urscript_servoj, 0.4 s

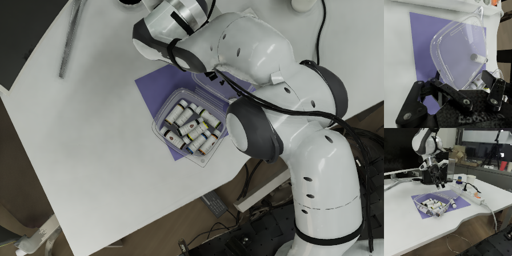R joints -11 54 17 -82 -25 101 -75, 570 -31 61, -50 -23 -84, -87 6 50, 88. Camera 174 213 1408, 19 -10 -98, -43 -90 0
servoj([-0.1868, 0.9387, 0.2928, -1.4396, -0.4310, 1.7644, -1.3122])
rq_move(0)

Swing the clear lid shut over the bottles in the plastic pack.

servoj([-0.1905, 0.7513, 0.2882, -1.6153, -0.3809, 1.8123, -1.0018])
